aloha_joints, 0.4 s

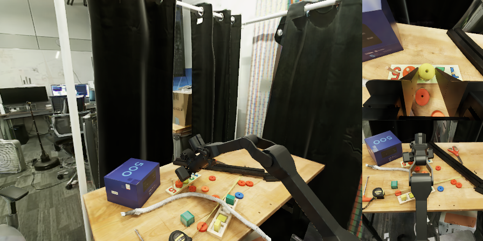R joints -8 138 109 -17 -8 -8, 621 -66 63, 69 4 -72, 6 -100 0, 33. Camera 51 474 541, 71 -65 -25, -68 -73 -3
[-0.143, 2.408, 1.899, -0.300, -0.138, -0.146, 0.38]

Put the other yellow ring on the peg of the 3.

[-0.144, 2.416, 1.890, -0.283, -0.145, -0.153, 0.30]
